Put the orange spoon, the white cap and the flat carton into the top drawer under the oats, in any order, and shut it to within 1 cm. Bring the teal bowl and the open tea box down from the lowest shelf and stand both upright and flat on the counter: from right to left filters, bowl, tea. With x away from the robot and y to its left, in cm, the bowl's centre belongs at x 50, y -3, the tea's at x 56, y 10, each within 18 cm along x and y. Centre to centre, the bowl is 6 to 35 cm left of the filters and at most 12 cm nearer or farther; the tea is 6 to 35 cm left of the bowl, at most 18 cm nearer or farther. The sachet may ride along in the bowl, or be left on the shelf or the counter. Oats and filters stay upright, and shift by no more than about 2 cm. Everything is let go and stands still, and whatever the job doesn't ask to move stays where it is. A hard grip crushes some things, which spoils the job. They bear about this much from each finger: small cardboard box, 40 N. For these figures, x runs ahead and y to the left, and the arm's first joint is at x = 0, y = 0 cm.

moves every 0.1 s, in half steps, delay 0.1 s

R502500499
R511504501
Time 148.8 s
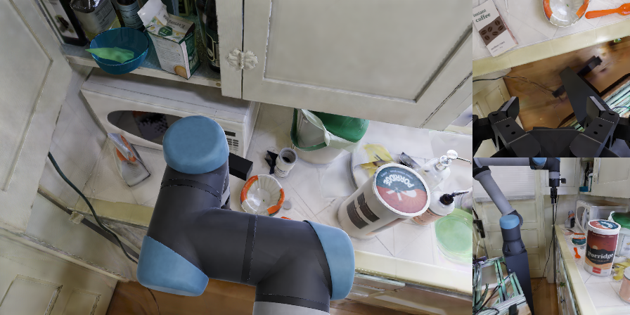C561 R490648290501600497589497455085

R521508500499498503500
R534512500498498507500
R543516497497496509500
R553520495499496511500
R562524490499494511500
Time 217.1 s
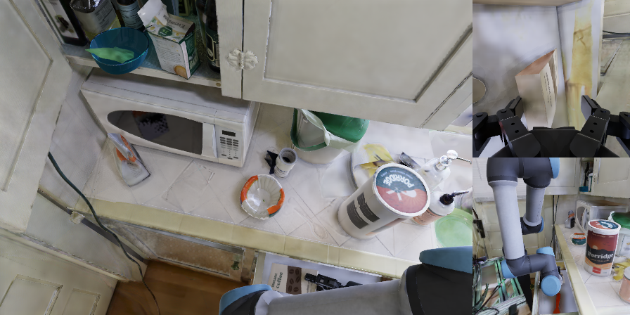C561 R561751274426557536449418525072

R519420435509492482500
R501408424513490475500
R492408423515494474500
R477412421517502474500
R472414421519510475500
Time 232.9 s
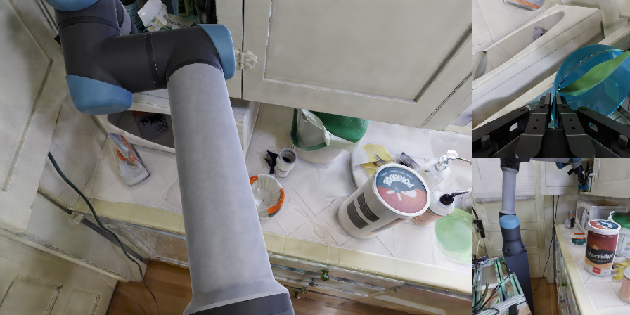C561 R447616371495587548429463560005

R494426397502524499495
R494428397502522499495
R493428395503522501495
R493428395501522502495
R493426395503524501495
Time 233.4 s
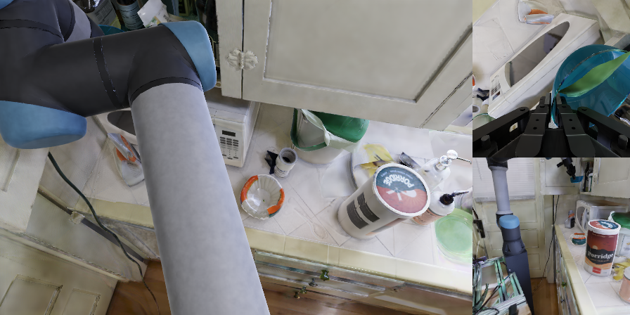C561 R446601349504587548441463572005

R494426397502522499495
R494426397502522499495
R494434409503518501495
R494444424503516501495
R497466457503510501495
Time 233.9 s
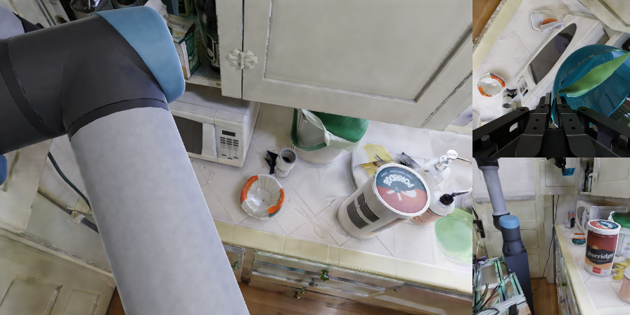C561 R445587327512587547453463580005

R500478481
R501490497
R499490498
R499492498
R499492498
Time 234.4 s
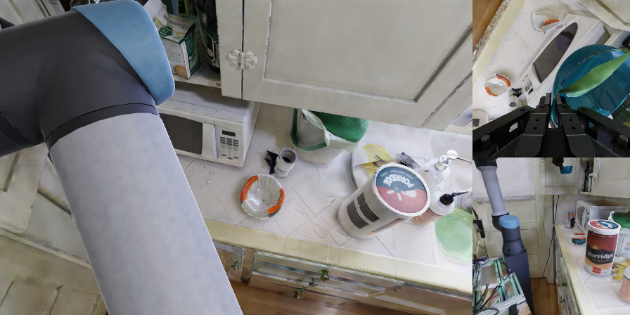C561 R444584323514587547456463582005

R500496500
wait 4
R501506504
R503530516500504500495
R507568534500508500495
R512610549498516501495
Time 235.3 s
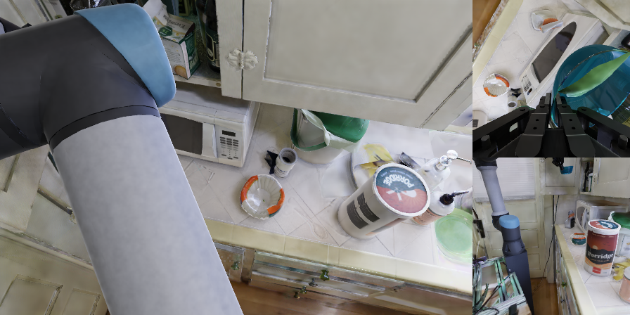C561 R445586325514587547457462582005

R518648557498520501495
R527680558498524501495
R539706550497526499495
R552724536497528499495
R562734516497530499495
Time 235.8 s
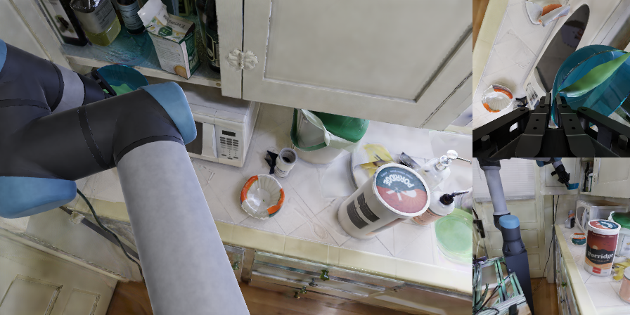C561 R450622336521587544471462588005

R573738493498532501495
R581734470498532501495
R585722445498532501495
R585704426497530499495
R583680412497528499495
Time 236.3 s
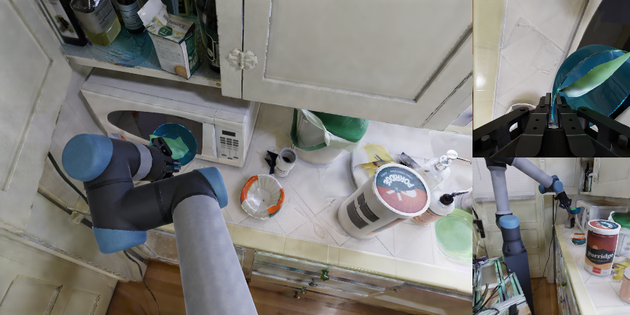C561 R466672331530587538493462592005

R577654406499526498495
R568626405499522498495
R556598413499520498495
R542572430497514499495
R528544455500510500495
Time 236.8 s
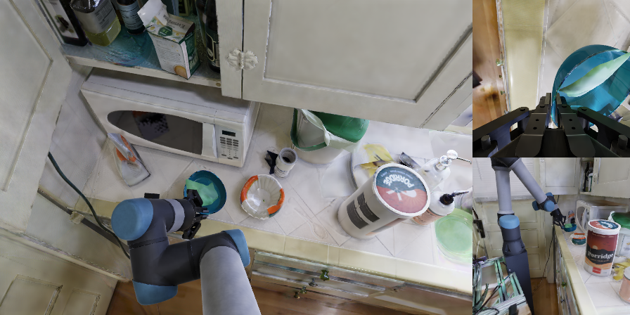C561 R481701312538587532509462592005

R514522479
R506510492
R503506495
R503506495
R503506495
R501506496
R501504497
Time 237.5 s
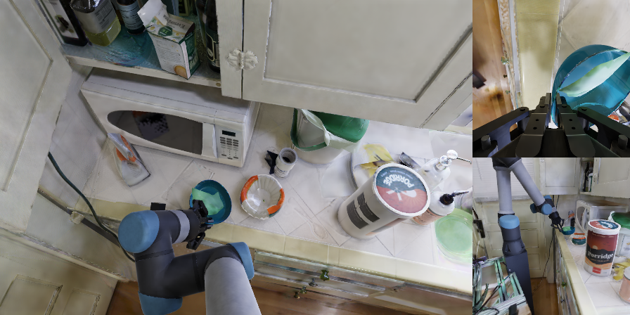C561 R484705308538587531512462591005

hold
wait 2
R500512500
R500524500
R500534500
R500526500
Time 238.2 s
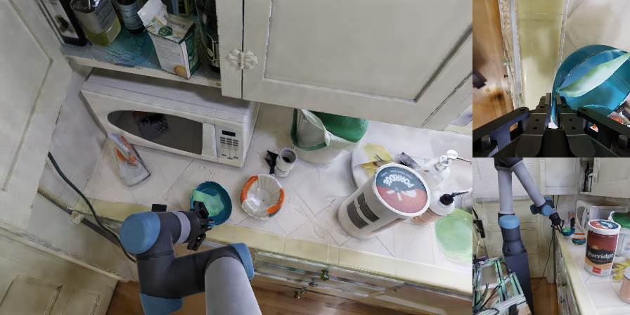C561 R484707308539587531512462592005

R500518500
R500508500498500501523
R500504500498500501523
R500502500500500500523
R500500500500498500512
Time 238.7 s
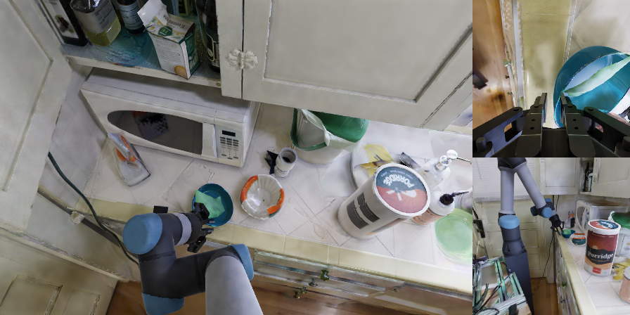C561 R484711308539587530513463592022

hold
hold
hold
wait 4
R487472492
R475444483
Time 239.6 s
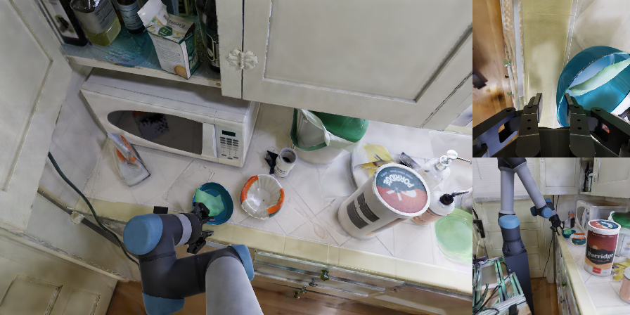C561 R484710307538587530512463592028

R470418491511512507500
R472414505517522513500
R482426523525530519540
R488440529524530522540
R494454533526530523540
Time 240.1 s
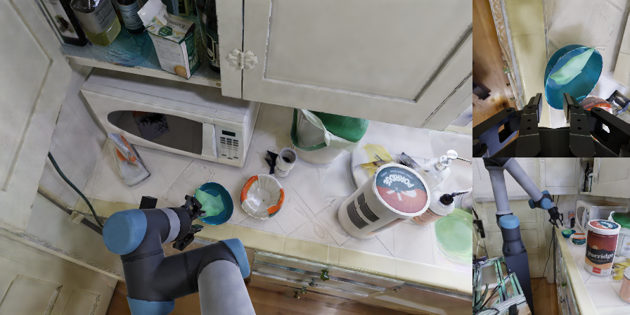C561 R478695308535587534527455585035

R494452533526530523540
R494452533526530523531
R497450535524532524518
R497452537524532524505
R497452537526532521500
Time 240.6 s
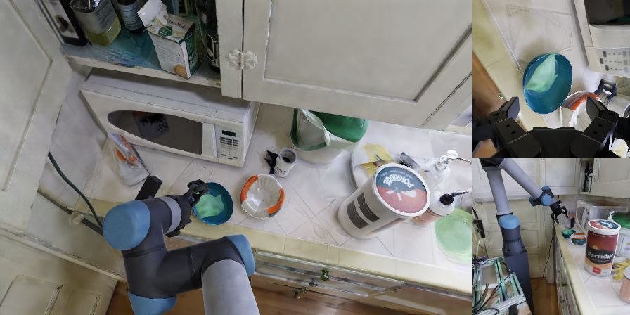C561 R477684315529585544554448566085

R495452535526532521500
R495450535526532523500
R493448536526532523500
R493446536526530523500
R489442537526530521500
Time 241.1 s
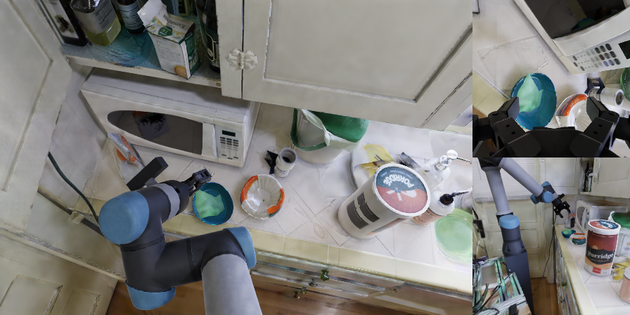C561 R476674322527580553576448539085

R487440538524530524500
R483436539524532524500
R481436540524532524500
R477430539526532521500
R473428540526532521500
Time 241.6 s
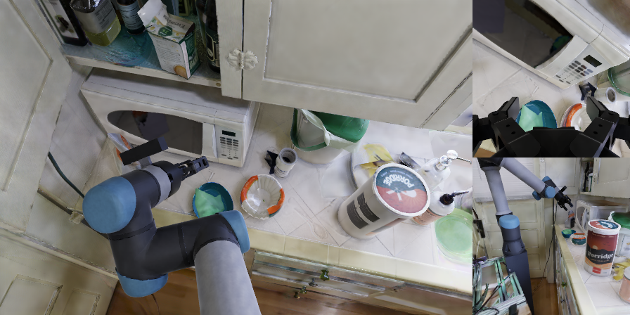C561 R473660331528574562590458510085

R471424541526530521500
R469426541524530522500
R469426541524530522500
R469426541524532522500
R470426543524532522500
